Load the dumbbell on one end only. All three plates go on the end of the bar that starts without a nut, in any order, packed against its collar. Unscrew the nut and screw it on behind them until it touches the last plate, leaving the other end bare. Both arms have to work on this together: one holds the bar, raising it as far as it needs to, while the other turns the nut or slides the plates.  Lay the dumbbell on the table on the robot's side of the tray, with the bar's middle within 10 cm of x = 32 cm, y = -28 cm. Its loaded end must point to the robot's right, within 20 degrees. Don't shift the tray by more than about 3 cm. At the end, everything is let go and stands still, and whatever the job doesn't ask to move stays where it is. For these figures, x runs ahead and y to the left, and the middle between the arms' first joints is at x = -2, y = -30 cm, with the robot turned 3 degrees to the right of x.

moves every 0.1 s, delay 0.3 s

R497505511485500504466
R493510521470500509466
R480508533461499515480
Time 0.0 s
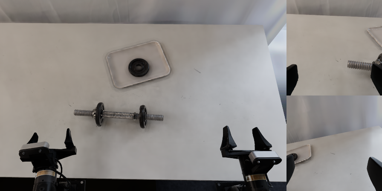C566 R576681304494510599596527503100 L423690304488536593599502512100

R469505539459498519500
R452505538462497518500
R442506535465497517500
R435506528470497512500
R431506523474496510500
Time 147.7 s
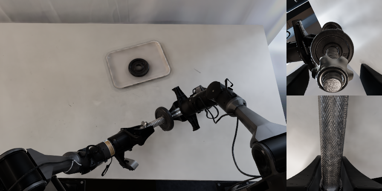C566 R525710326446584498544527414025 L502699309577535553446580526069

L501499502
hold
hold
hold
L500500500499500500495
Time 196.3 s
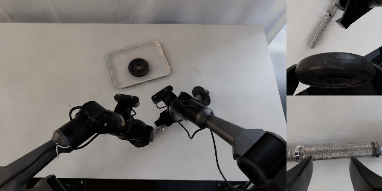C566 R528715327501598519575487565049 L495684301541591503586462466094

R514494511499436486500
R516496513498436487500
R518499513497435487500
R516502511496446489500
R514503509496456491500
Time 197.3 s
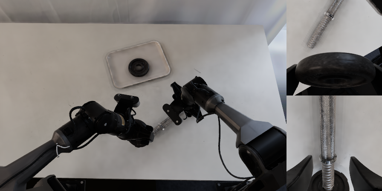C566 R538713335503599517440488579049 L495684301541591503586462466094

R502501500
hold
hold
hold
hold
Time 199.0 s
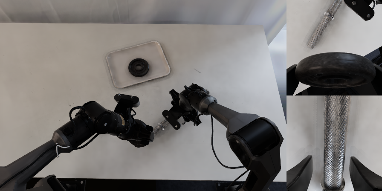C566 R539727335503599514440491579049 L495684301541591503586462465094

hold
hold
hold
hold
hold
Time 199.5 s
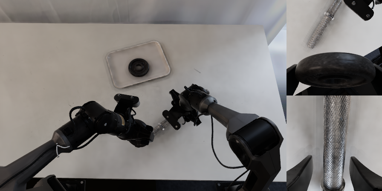C566 R539727335503599515440490579049 L495684301541591503586462465094

hold
R500500502500500500477
R500499503500501500477
R502499504500500500489
R503499505
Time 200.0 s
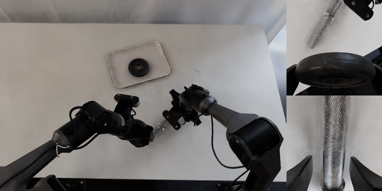C566 R539727335503599515440490579039 L495684301541591503586462465094

R504499505
R505499505
R503499504
R502499503
R501500503
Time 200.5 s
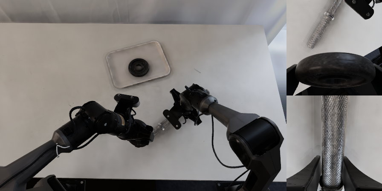C566 R540727336503599516440489579027 L495684301541591503586462465094

R501500503
R501500502
R501499502
R501499502
hold
R501500502
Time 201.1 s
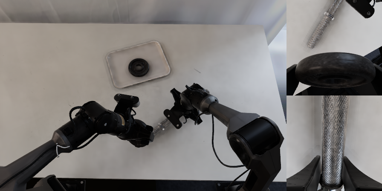C566 R540727336503599516439489579027 L495684301541591503586462465094

hold
hold
hold
hold
hold
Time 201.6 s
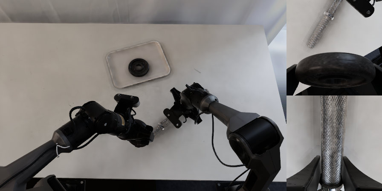C566 R540727337503599516440489579027 L495684301541591503586462465094

R501500500500500500473
R501500500500500500473
R502501500500501500476
R502500500500501500476
R502501499500501500476
hold
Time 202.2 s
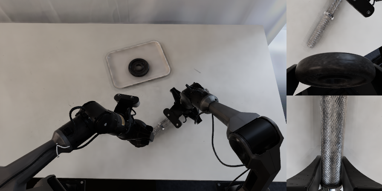C566 R540727337502599516440489579024 L495684301541591503586462465094

hold
R501497499
R501492499
R501488499
R501484500
R500485500
R497485500
R494485501
R493485502503498501490
R492485502503498501490
R492485502503498501490
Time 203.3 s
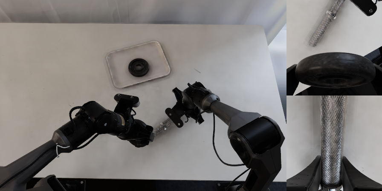C566 R542727336504599513441492581024 L495684301541591503586462465094

R493486502503498501490
R493487504503499502490
R492487506504499502490
R492488508504499503490
R493489509504499503490
R494491508504500503490
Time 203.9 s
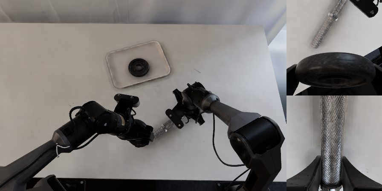C566 R543727334506599511441495580024 L495684301541591503586462465094

R495494506503500502490
R497497503
R498499502
hold
hold
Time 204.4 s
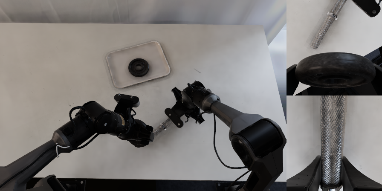C566 R541724336505599514440492579024 L495684301541591503586462465094

R497491498495516502490
R494481495490532503490
R491478493488545504490
R491481489488551505490
R493490487490553504490
R495496486492553503490
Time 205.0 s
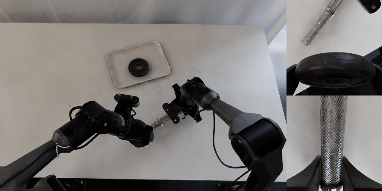C566 R539718336504600508461494592024 L495684301541591503586462465094

R496501486493553501490
R494503486495553500490
R493503487496552500490
R491502487497552500490
R491502487497552500490
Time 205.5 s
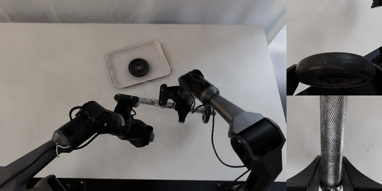C566 R536715333503600500533499594024 L495684301541591503586462465094

R492503487497553500490
R493501487497553500490
R493500487498553500490
R493498487498553500490
R493496487498553500490
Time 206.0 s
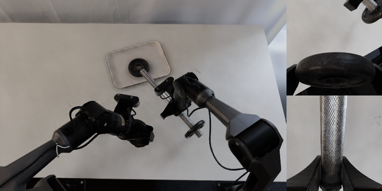C566 R531715330503600498583499555024 L495684301541591503586462465094

R493493488497552501490
R493490488497552503490
R493488488495549510490
R492487489495547517490
R491488490496542527490
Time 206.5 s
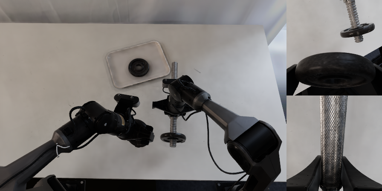C566 R526713327500600497598499479024 L495684301541591503586462465094

R491489494499540533490
R490490498503536538490
R489489502507534540490
R490490506509526536490
R491491510510520531490
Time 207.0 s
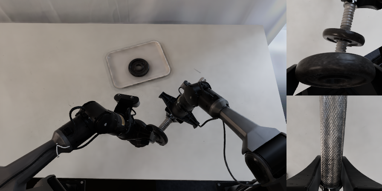C566 R524708322468595502565524428024 L495684301541591503586462465094

R494491514509515524490
R497492515508512519490
R498492513506510515490
R498492509505508513490
R495493504503504510490
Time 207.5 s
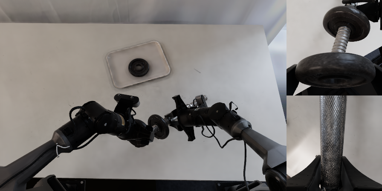C566 R522707322438575523530550419025 L495684301541591503586462465094

R492492500502500508490
R492492499500499507490
R492493499500498506490
R492493498499498506490
R492493498499498506490
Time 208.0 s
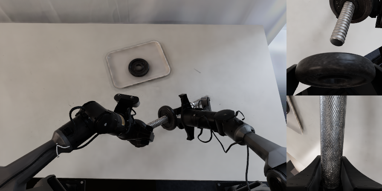C566 R524707325436569533520556420024 L495684301541591503586462465094

R492493498499498505490
R492495497499497504490
R494496497499498503490
R495497498
R497499500
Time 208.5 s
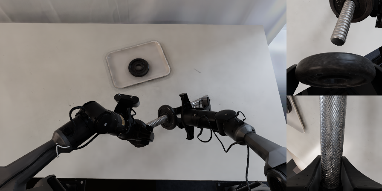C566 R523706325434568533519557420025 L495684301541591503586462465094

hold
hold
hold
hold
hold
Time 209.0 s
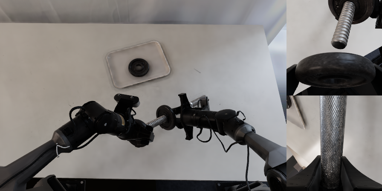C566 R522705325432566532518557420024 L495684301541591503586462465094

L506504504500501499490
L512507509501501498490
L514508510
L514508510501501498490
L512507507
L511506506
L509506504
L508505504
L505505503
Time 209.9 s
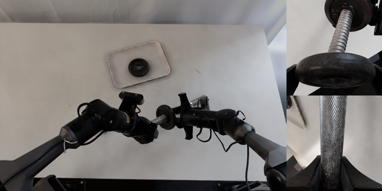C566 R522705325432566532518557420024 L499687304543590505585461464094

L503505503
L501505504
L500505504
L499506505
L498507505
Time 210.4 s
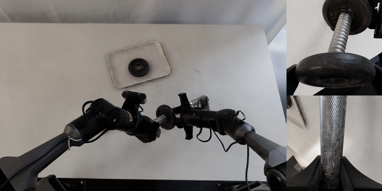C566 R522705325432566532518557420024 L501688305543590505585461463094

L500507505499504496490
L503508504499507493490
L506508503499510491490
L507508502499511490490
L508507502499510491490
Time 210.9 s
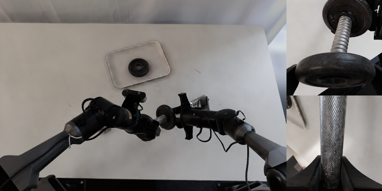C566 R522705325432566532518557420024 L501689307547588503582458460094

L509506502499508491490
L506504502499505494490
L504503501498502496490
L502502499
L501502499
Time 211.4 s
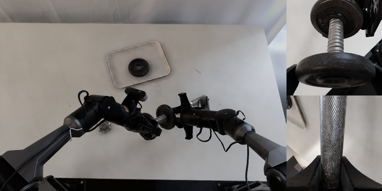C566 R522705325432566532518557420024 L503691308557582497571449450094

L501502498
L501502498
L501501498
L500501498
L500501498
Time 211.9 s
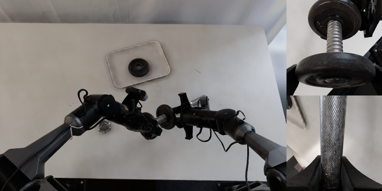C566 R522705325432566532518557420024 L503691309558581496570448451094

hold
hold
hold
hold
L506505503
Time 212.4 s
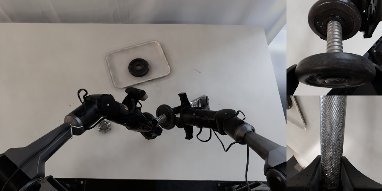C566 R522705325432566532518557420024 L504691309559581496570447451094

L513509508
L518511512
L521511515
L522511516
L522511516502501499490
L522511516
L521510516
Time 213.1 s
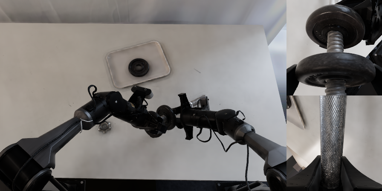C566 R522705325433567532519557420024 L509696312558581494570446453094

L518508513
L515506511
L510503507
L505500504
R499498499 L504499502
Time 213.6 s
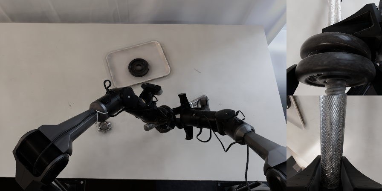C566 R522705325433567532519557420024 L517701317559581494569446452094

R499498499 L503499502
R499498499 L503500502
R499498499 L503499502
R499499499 L503499502
R499499499 L503500502
R498499499 L502500501
R498499498
R498499498
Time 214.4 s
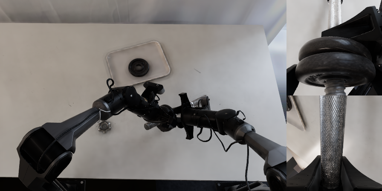C566 R523706325433567533518557420024 L517701318559581494569446451094

R498499498
R498499498
R498499498 L501500500500500500514
R498499499 L501500500500500500506
R498499499 L501500500500500500505
L498502496
L497503494
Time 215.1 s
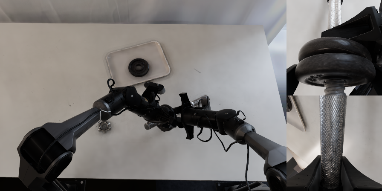C566 R522706325433567532519557420024 L519701320559580497569447450099

L497503495
L495499495
L493496496
L485486496
L478475497
R501500502 L466470513507498504500
R502500503 L458469528514496508500
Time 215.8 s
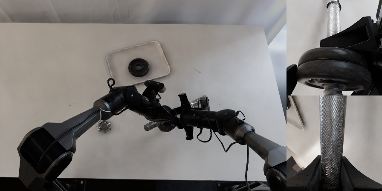C566 R522706324432567531519557420024 L518699319559580496569447451099

R503500503 L455484548515492512500
R502500503 L454499562513489514500
R502500502 L457512568509488514500
R502500502 L460521569507488514500
R502500502 L464527570506489514500
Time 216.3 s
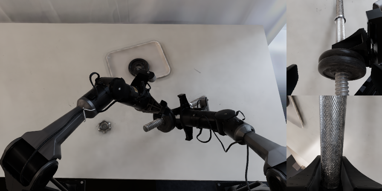C566 R521705324432567530520557420024 L507687331554583511574459447100

R501500502 L466530570505490514500
L468533571506491513500
L469535570506492513500
L472540567506494514500
L475544565507495515500
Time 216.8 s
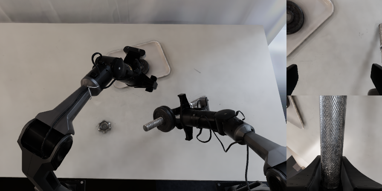C566 R522706324432567531519556420025 L497695357539589524585475454100

L480542551506497515500
L484539539505498513500
L486525523503499509500
L489513514502499505500
L490506508502499503500
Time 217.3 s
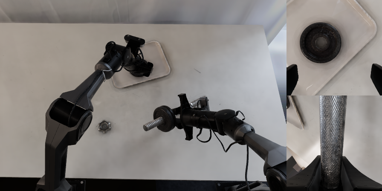C566 R522706324433567531519556420025 L492711379523592531590493457100

L491503506502499503500
L491504505501499503500
L491505505
L492504504
L494503503
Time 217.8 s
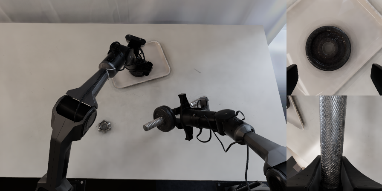C566 R522706324433567531519556420025 L491713381520592532590496457100

L496502502
L497502501
L498501500
hold
hold
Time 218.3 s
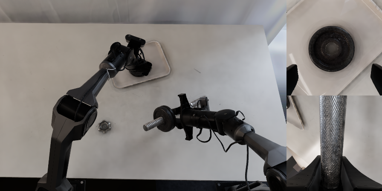C566 R522706324433567531519556420025 L490714382518593533590498457100

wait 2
L502510505
L504518512
L505524516
L506525518
L506525517
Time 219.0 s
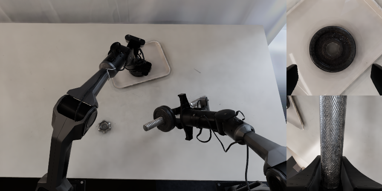C566 R522706324433567531519556420025 L490717383518593533590498457100

L507524517
L506520514
L506515511
L504506507
L503500505
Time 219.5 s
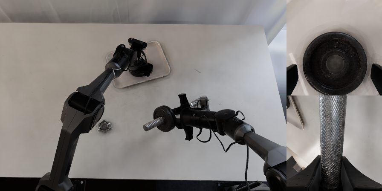C566 R522706324433567531519556420025 L492729389517593532591498458100

L502498503
L502498502
L502498502
L502498502
L502498502
L501498501
hold
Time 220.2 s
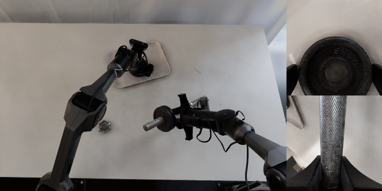C566 R522706324433567531519556420024 L492731390518593533591498458100

hold
hold
L501499500500499500475
L501499500500499500475
L501500500500500500481
L500499501500500500480
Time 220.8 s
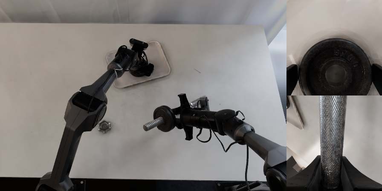C566 R522706324433567531519556420024 L493731391518593533591498458097

L500495500500500500480
L500490500
L500480500
L500471500
L498451495508504503490
L497431493518509505490
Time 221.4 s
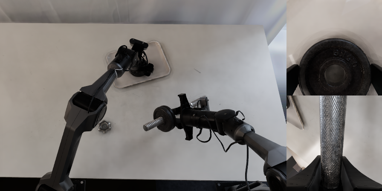C566 R522706324433567531519556420024 L493731390517593532591498458095

L493418484523513507490
L496413477526517506490
L495420467525519506490
L493430460523519506490
L491441453522519506490
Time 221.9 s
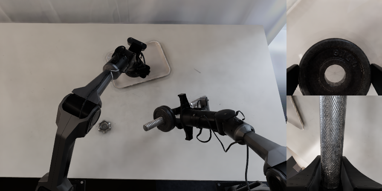C566 R522706324433567531519556420024 L487715382512591540585511449095

L491446450521520505490
L494450447522521503490
L496452446522522502490
L498456444523524501490
L500459443524525500490
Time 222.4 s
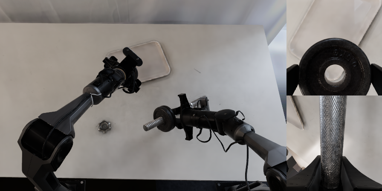C566 R522706324433567531519556420024 L480698360515583554568531434095

L503463441525527498490
L507465439526528497490
L512469437527531496490
L516471436529533496490
L524476437529537496490
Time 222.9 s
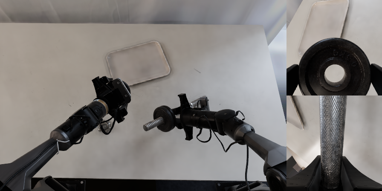C566 R522706324433567531519556420024 L476689337529570565547549426095

L531480437529540497490
L542486446525543498490
L551491453521545500490
L550494470514540500490
L542497486508533500490
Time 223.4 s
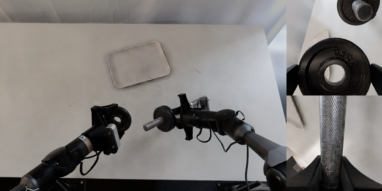C566 R522706324433567531519556420024 L481686310562549561507574433095

L527493496505520498490
L517487500504510496490
L510484500503504495490
L508484501502502494490
L508485500502502494490
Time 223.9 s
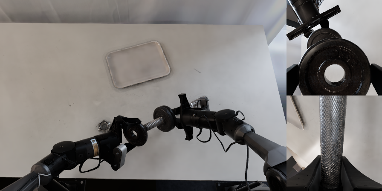C566 R522706324433567531519556420024 L494690303580548537478579443095

L507485500501502494490
L506487500501502495490
L504490501500501496490
L502495500
hold
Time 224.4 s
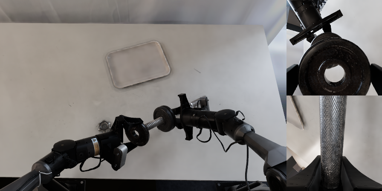C566 R522706324433567531519556420024 L496687303582545536480581445095

hold
hold
L503502501500499501490
L507503502499499502490
L508504503
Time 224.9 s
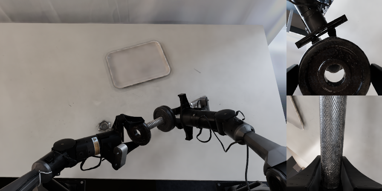C566 R522706324433567531519556420024 L496686303583543535481581445095

L507504505
L506504506
L506505506
L505505506
L504504505
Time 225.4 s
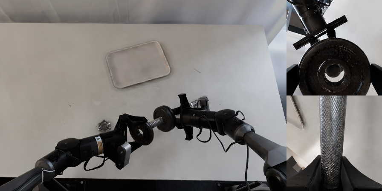C566 R522706324433567531519556420024 L499687303582545535481580443095

L502503505
L501503504
L499503504
L499502505
L499500505
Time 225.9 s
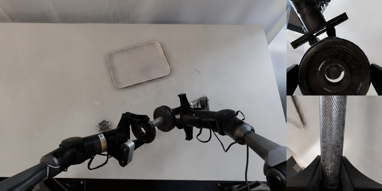C566 R522706324433567531519556420024 L500689305582546536480580443095

L499500504
L501501503501506498490
L503503503500510496490
L506503502499513494490
R498499498 L508503501499513493490
